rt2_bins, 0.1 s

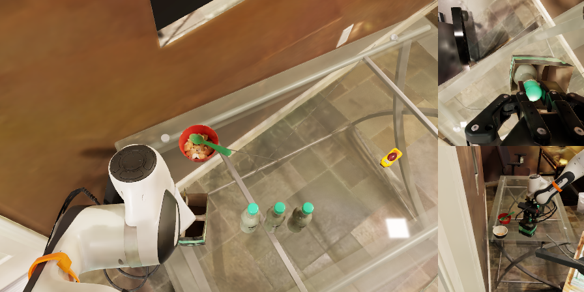R 475 23 156, 0 0 -100, 100 -2 0, 26. Camera 266 -104 958, 45 1 -89, 2 -100 -1

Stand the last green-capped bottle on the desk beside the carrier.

0 128 128 136 128 128 128 255
